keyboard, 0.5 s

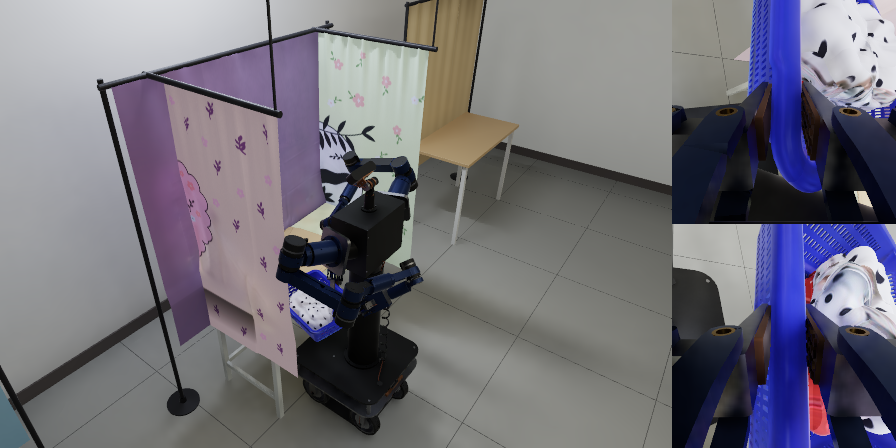R -7 1507 1760, -3 65 -76, -64 -60 -49, 18. L 72 1501 1603, -77 62 13, -47 -69 55, 17. Camera 1625, 0 55 84, 100 0 0

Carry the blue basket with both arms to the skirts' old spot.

R> a8 r9 w17 e5 x18 L> a21 r10 w11 e5 x17
